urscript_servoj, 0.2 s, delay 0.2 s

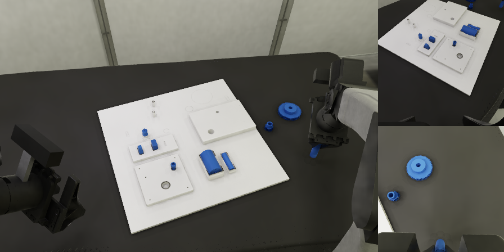R joints -21 91 59 -26 0 0, 335 -377 67, 50 -19 -84, -36 -93 0, 13. L joints 0 59 43 -36 35 35, 245 173 123, 50 -57 -65, -75 -67 2, 73. Camera -121 -5 711, 66 -10 -75, -16 -99 -1
servoj([-0.3616, 1.5899, 1.0362, -0.4546, -0.0042, 0.0014]) # right
rq_move(210) # right
servoj([-0.0081, 1.0303, 0.7442, -0.6317, 0.6047, 0.6126]) # left
rq_move(3) # left

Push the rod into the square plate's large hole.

servoj([-0.0089, 1.4473, 1.1189, -0.6829, 0.0138, 0.0119]) # right
rq_move(255) # right
